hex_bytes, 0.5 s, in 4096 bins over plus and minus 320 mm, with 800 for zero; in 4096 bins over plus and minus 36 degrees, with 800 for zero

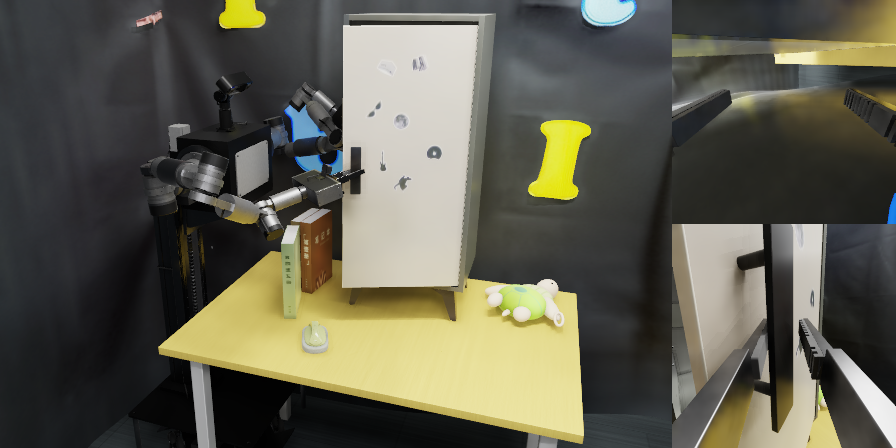R 62 451 1676, 86 -22 45, 47 1 -88, 23. L 129 482 2177, 74 62 -25, -57 78 24, 92. Camera 974, 0 34 94, 100 0 0

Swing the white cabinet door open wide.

80D8BC7CC8347B0815C4E800800800800800800000
